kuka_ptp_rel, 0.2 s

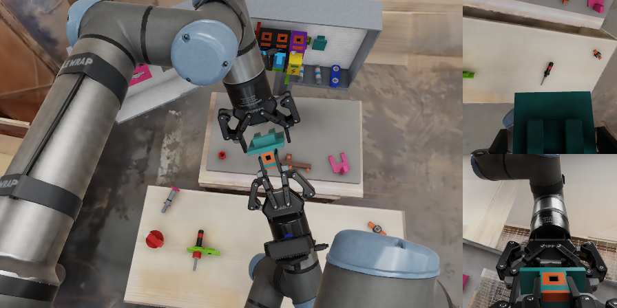R joints -19 -139 -119 117 48 -47, 459 36 1172, 82 32 46, 21 -94 29, 27. L joints -97 -112 -75 -109 69 -8, 498 40 1152, -46 -31 -83, 17 -95 26, 87. Camera 247 80 1769, 35 5 -94, 5 -100 -3

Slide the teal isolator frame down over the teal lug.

R: GRIP(0.2)
L: PTP_REL {A1 0.68, A2 -0.89, A3 4.08, A4 -3.39, A5 0.30, A6 0.66}
L: GRIP(86.9)
